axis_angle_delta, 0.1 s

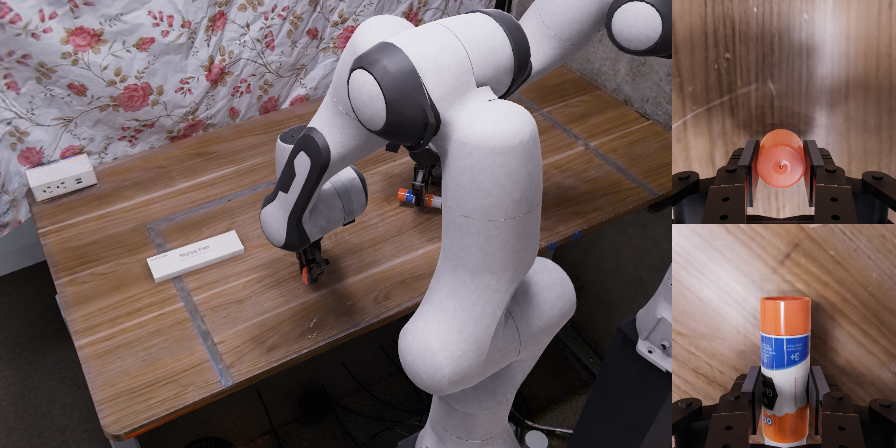R 524 -36 41, 0 2 -100, 67 -75 -2, 25. L 441 286 45, 1 -2 -100, -100 0 -1, 25. Camera -398 695 1032, 64 -36 -68, -49 -87 -1

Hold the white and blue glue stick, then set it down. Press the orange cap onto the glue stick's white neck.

right position: -0.3 0.1 0.8; rotation: 0.37 0.21 -0.91 9.4; gripper: 0.0
left position: -0.2 -0.9 1.1; rotation: -0.97 -0.23 0.00 3.4; gripper: 0.0
